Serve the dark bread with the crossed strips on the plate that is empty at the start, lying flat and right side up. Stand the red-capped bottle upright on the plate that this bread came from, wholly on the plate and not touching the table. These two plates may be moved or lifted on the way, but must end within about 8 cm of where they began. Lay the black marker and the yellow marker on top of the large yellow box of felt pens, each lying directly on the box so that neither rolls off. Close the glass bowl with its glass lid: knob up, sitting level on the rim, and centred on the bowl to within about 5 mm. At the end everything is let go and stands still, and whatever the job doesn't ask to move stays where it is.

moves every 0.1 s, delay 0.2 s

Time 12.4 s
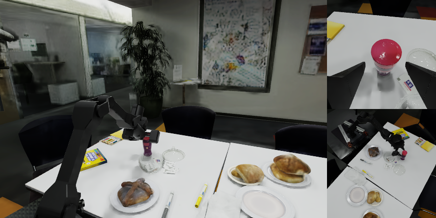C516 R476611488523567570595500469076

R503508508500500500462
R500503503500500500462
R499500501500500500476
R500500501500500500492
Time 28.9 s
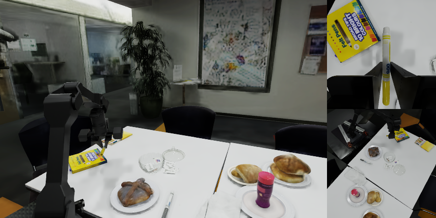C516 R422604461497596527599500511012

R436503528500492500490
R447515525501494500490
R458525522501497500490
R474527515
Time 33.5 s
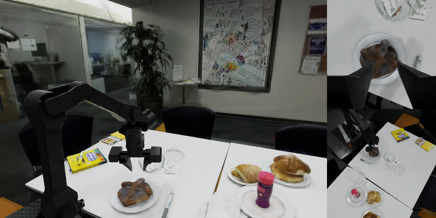C516 R478606408502597525599501490044

R550516463501512500500
R535518474501507500500
R523515483500504500500
R511508493
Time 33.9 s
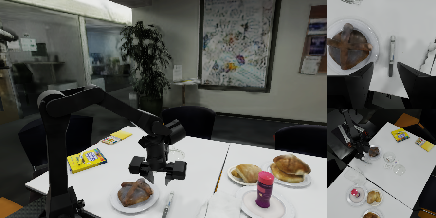C516 R496611393506596526596501473044

R504502498
R500499500
hold
hold
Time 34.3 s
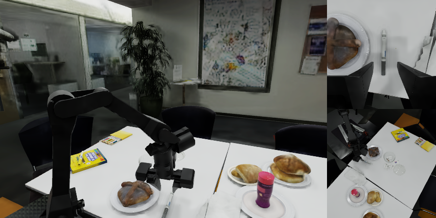C516 R499613391506597525596501472044

hold
R501511503500501499486
R502522506500501499486
R501533508
R502537509500501500505
R501530508
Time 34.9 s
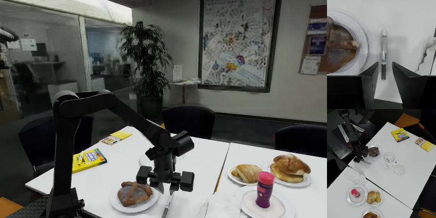C516 R499621393507596525596500472032

R501521506
R501514504
R501513503
R501507502501500500476
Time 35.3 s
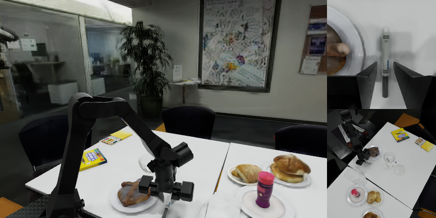C516 R500630396508596525596500471030

R500504500500500500476
R500501500500500500489
R500501500500500500495
R499501500500500500495
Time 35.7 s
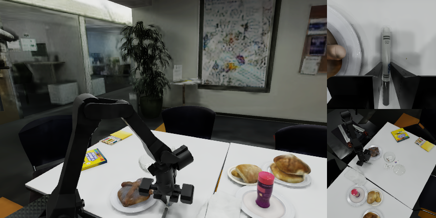C516 R500632397508596526596500471011

R500500500500500500495
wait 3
R500489499
R499476498
R492462503500499500490
R485455507499497500490
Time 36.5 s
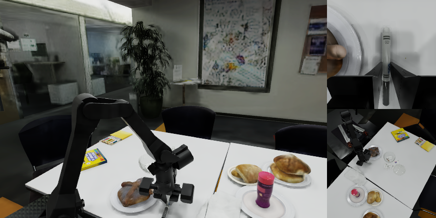C516 R499628396507596526596501471011

R469464524500492500490
R454477536500489500490
R445489543500486500490
R445493544500486500490
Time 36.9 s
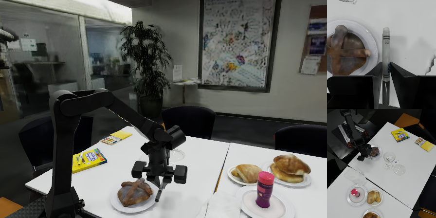C516 R489615405505596526598501480011

R444495544500486500490
R444494545500487500490
R444494544500488500490
R444493545500489500490
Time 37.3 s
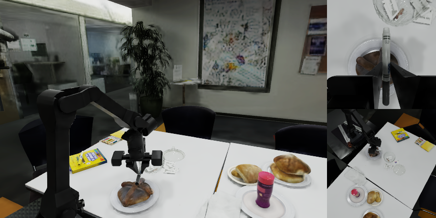C516 R467613423500597526600500500011

R444494544500490500490
R445494545501491500490
R444494544501492500490
R445493544501493500490
